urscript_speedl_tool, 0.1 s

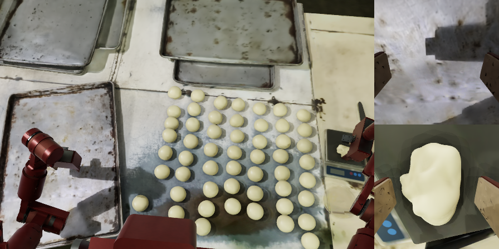R 639 1057 446, 2 100 4, 43 -4 90, 63. L -421 1050 367, -1 100 4, 100 1 -10, 74. Camera 1114, 2 89 46, 100 -2 0

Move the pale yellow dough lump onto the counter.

speedl(in_tool([-0.003, 0.002, 0.017, 0.00, 0.00, 0.00]), a=5) # right
rq_move(41) # right
speedl(in_tool([0.000, 0.000, 0.000, 0.00, 0.00, 0.00]), a=5) # left
rq_move(0) # left
